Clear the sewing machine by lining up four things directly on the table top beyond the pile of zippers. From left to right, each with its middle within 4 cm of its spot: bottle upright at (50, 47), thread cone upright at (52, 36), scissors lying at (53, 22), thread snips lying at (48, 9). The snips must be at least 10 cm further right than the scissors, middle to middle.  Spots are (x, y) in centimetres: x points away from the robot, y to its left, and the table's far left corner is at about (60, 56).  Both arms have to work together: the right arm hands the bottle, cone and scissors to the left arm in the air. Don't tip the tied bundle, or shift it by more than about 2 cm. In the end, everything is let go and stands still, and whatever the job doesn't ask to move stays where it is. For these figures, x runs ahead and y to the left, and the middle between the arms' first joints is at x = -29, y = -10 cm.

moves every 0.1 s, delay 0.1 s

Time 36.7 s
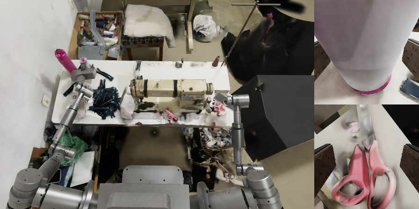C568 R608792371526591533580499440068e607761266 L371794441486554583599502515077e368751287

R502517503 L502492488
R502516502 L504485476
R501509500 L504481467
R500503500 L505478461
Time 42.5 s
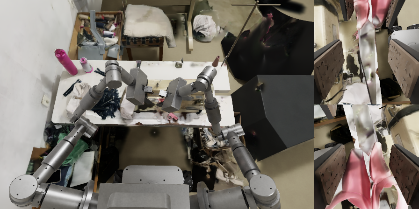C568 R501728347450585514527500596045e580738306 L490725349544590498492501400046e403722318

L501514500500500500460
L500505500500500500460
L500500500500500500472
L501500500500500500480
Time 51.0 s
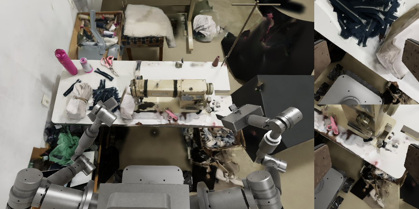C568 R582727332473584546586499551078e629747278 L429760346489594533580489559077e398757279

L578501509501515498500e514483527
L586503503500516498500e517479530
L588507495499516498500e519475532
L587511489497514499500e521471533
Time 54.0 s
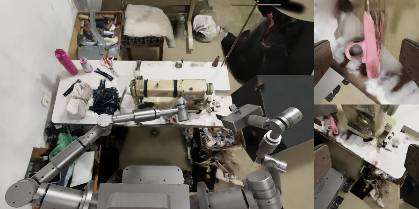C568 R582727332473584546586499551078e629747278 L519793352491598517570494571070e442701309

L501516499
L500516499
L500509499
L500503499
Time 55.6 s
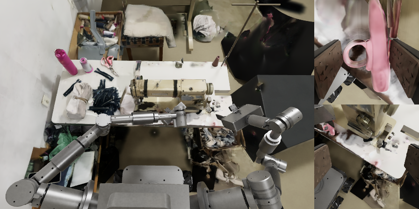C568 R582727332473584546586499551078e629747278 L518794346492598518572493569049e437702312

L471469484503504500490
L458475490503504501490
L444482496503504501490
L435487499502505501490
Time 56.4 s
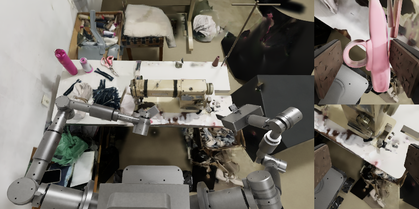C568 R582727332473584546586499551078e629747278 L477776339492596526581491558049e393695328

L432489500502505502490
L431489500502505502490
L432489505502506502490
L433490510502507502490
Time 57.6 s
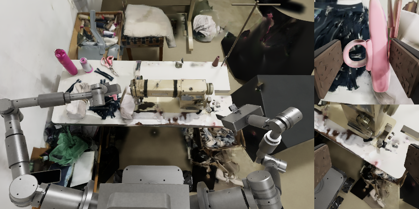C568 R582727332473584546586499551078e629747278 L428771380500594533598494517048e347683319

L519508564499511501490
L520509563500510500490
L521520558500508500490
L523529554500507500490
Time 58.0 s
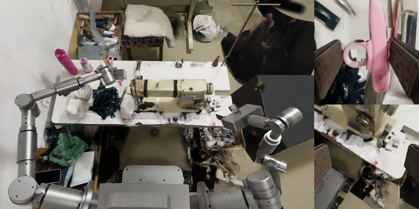C568 R582727332473584546586499551078e629747278 L435775408503595532600496501048e364687326

L522540539499504500490
L521546526
L516538514
L511527508
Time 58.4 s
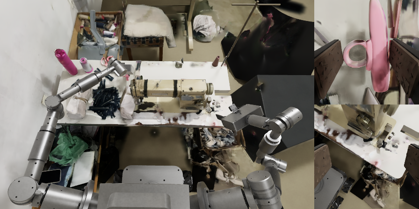C568 R582727332473584546586499551078e629747278 L443791423505595531600496496048e386697328

L505520503
L502517500
L501510499
L501502500
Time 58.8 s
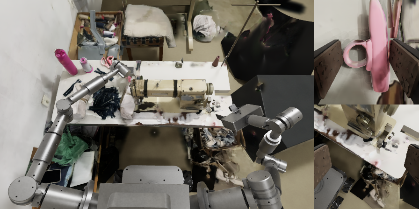C568 R582727332473584546586499551078e629747278 L444798425505595531600496497048e394702327

hold
hold
L500501499500500500518
L500501499500500500518
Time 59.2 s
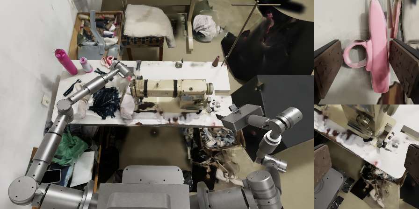C568 R582727332473584546586499551078e629747278 L444799425505595532600496496050e394702326

L499501500500500500513
hold
hold
hold
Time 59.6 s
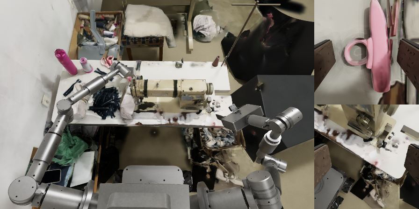C568 R582727332473584546586499551078e629747278 L444799425505595531600496496066e394702326

L500488498
L499475496
L490461498504499500512
L483451500507499501512
L477447501509499502500
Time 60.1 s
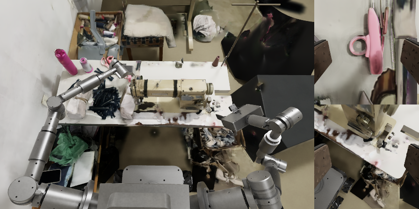C568 R582727332473584546586499551078e629747278 L443788423505594534600496497076e384695328

L473445503511498502500
L474449503510498502500
L477454503509498502500
L484465502507499502500
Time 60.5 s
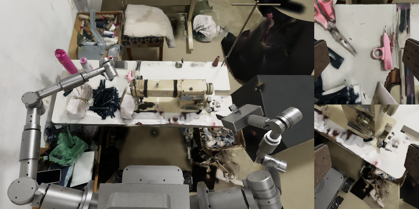C568 R582727332473584546586499551078e629747278 L433767423501588547600499499077e367684327

L488476501505500501500
L494488501
L498496501
hold
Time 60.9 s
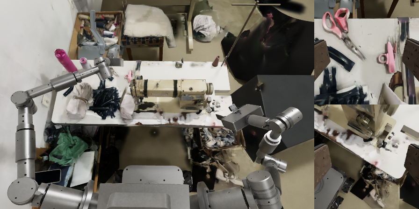C568 R582727332473584546586499551078e629747278 L429758424500585552600500500077e361680326

hold
hold
hold
hold
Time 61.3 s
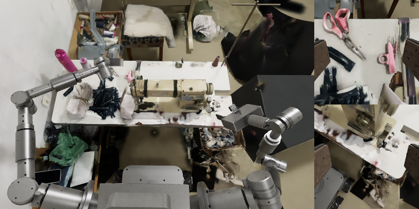C568 R582727332473584546586499551078e629747278 L429758424500585552600500500077e361680326

hold
hold
hold
hold
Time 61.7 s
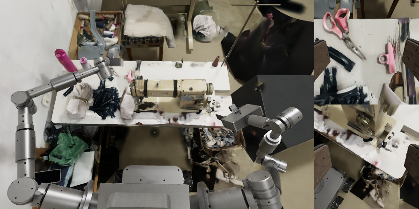C568 R582727332473584546586499551078e629747278 L429758424500585552600500500077e361680326

hold
hold
hold
hold
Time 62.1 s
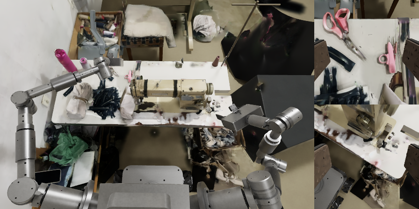C568 R582727332473584546586499551078e629747278 L429758424500585552600500500077e361680326

done
